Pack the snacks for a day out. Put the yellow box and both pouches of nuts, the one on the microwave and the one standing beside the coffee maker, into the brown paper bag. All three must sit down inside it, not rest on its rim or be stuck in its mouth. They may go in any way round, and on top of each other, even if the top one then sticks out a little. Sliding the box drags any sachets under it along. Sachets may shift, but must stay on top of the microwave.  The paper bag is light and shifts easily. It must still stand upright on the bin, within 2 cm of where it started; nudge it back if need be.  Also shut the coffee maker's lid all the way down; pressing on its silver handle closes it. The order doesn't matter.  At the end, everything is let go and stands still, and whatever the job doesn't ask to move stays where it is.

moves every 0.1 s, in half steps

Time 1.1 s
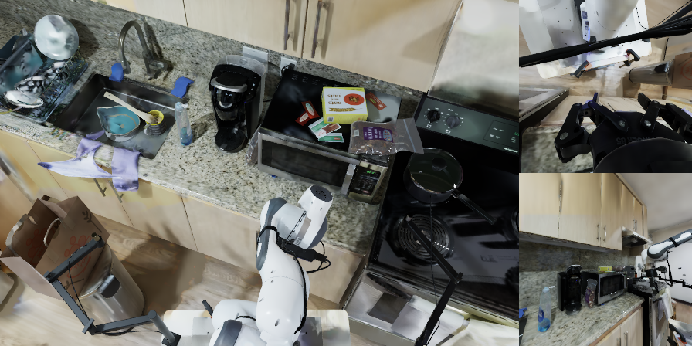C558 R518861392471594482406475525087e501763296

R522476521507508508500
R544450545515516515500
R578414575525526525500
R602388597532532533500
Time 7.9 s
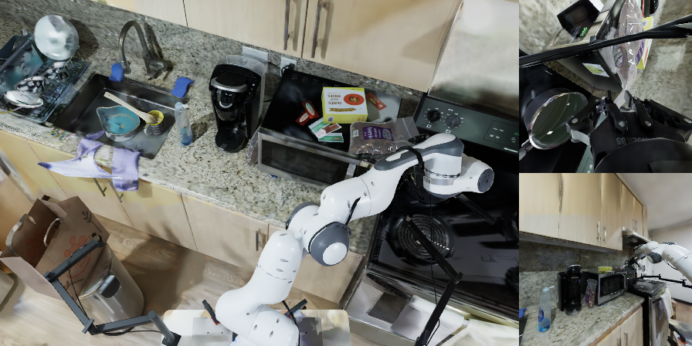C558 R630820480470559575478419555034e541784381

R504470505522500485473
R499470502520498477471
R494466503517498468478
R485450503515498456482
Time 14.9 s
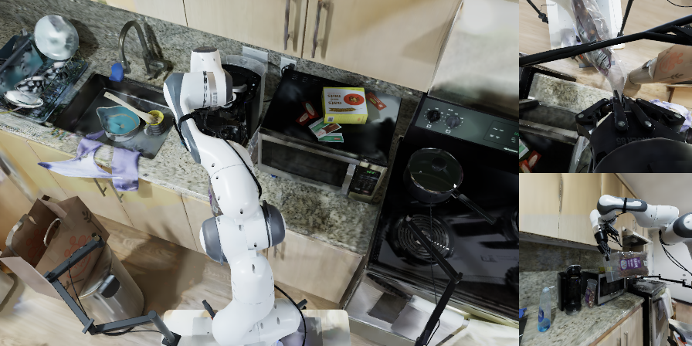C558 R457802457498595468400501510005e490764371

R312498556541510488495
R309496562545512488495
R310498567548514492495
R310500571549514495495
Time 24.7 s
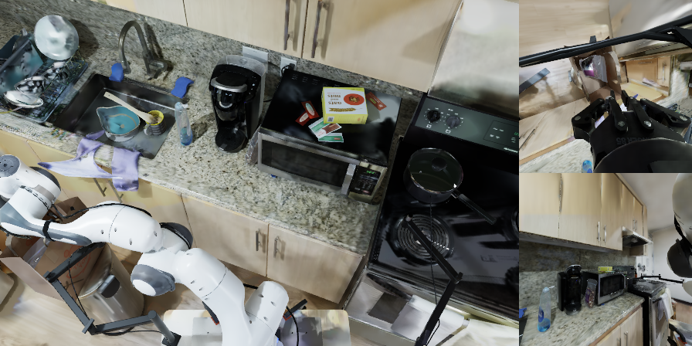C558 R307836420471595510422471555021e434799367

R509500500
R507500504
R505502503
R503502504
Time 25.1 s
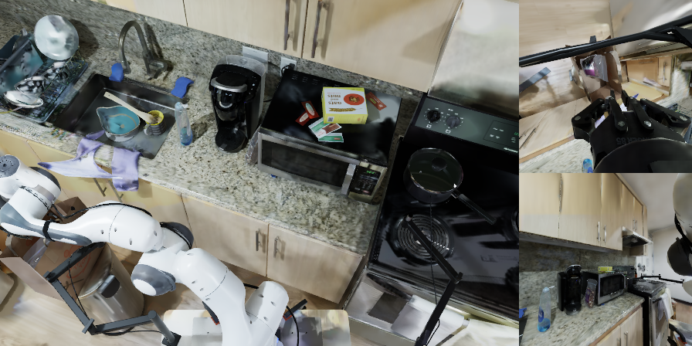C558 R308836420472595510421471555021e435798367

hold
hold
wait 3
R524492527502498496500
R552484556507498492500
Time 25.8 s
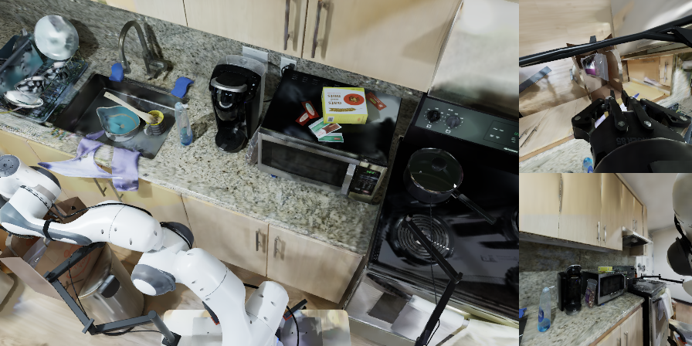C558 R310836422473596510421472554021e436798367

R589472595509496487500
R619464620513494484500
R637460632514494483500
R649460632516492479500
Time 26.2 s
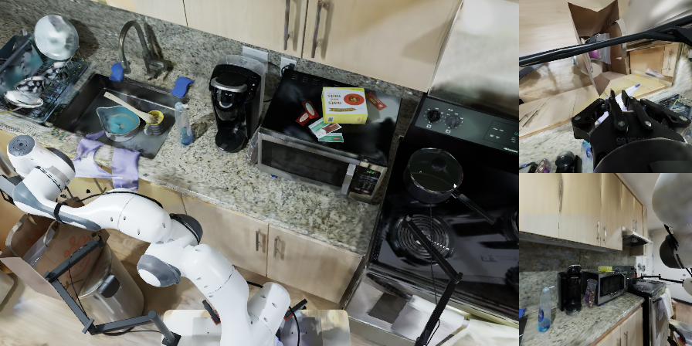C558 R325830440479597515418474551021e442793372

R653464625516492479500
R653466620519492478500
R652468618519492478500
R653468616520492477500
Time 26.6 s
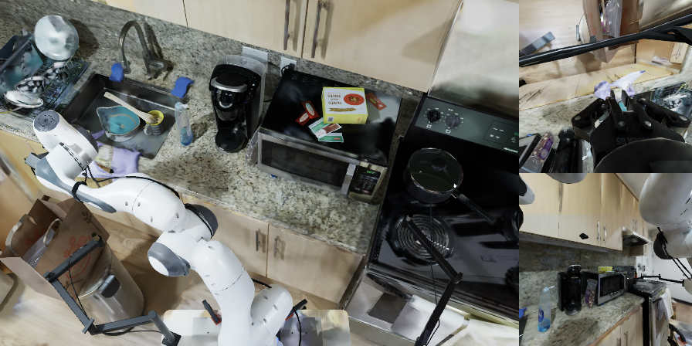C558 R347824460486597521414478546021e451786376

R654468614520492479493
R655466613520492479493
R656466611520492479491
R653464612522492480500
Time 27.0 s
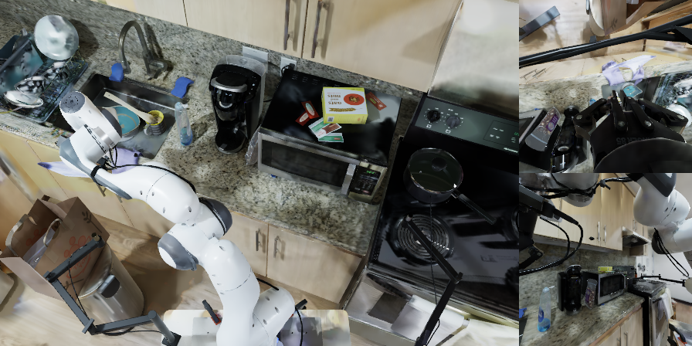C558 R368819475494596526411482543013e459781377

R651466611523490483493
R649466611523490483500
R649466611523490483494
R649464611525490484500
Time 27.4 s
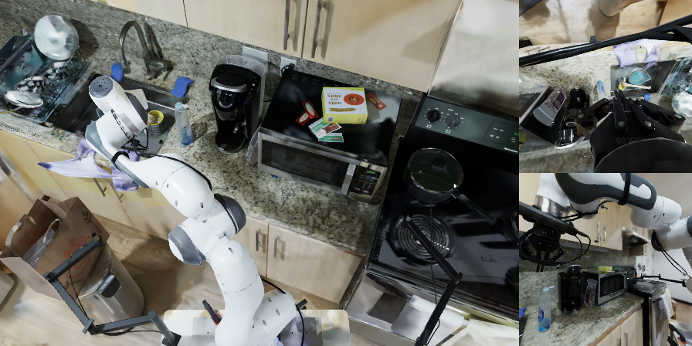C558 R396813494501594535409487539004e468776379

R648464609525488484495
R649464607526488482500
R651464603526488482500
R651464603526488482500
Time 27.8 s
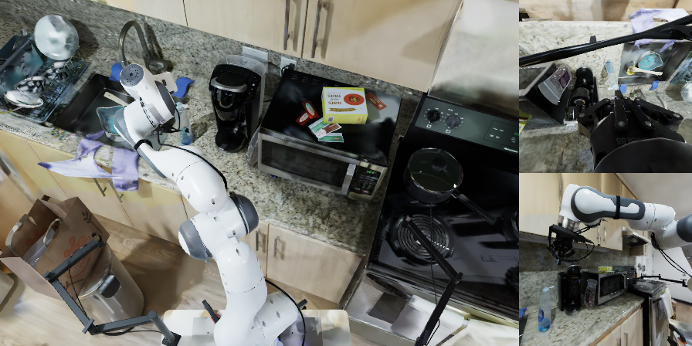C558 R417808508506591542407490535000e474773379

R651466599527488480500
R651466599527488480500
R648470595525488479499
R648474593525488479499
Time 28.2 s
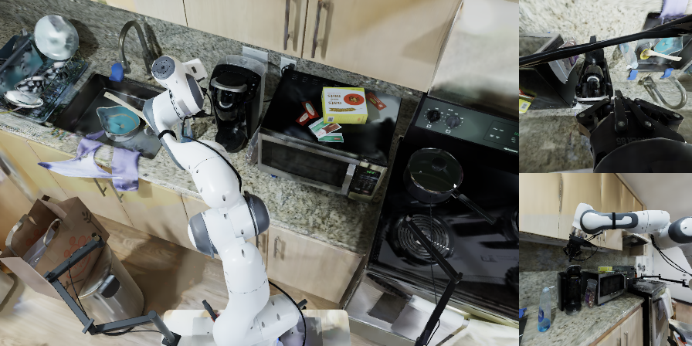C558 R446803525512585552405494531000e482772381

R628482582521488482499
R611490572520488484499
R575508555517488486499
R547524544513490489499
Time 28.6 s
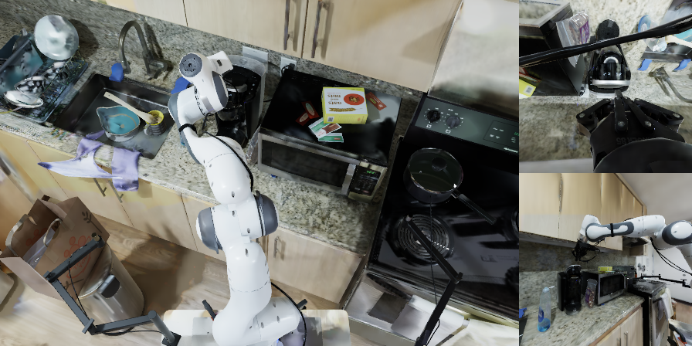C558 R466802534515580558404498528000e487772382

R517550528509492491499
R498566517508492493499
R484574507508492493499
R480576496507494495499
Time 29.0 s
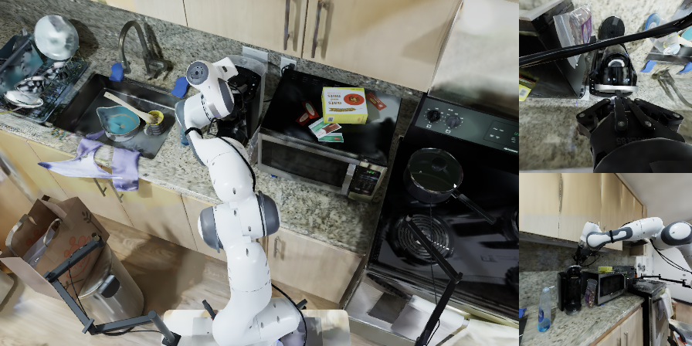C558 R468811537516579559403500526000e488772382

R478570486509496496499
R477568476506498497499
R476568473505498498499
R474566472
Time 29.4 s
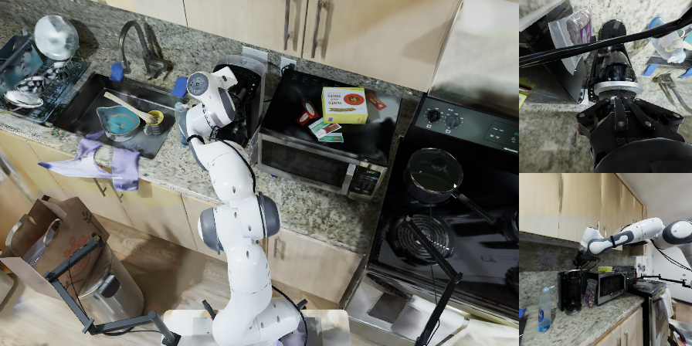C558 R469819535516579560403500526000e488771381

R500500500500500500499
R500500500
R500488504
R493490505
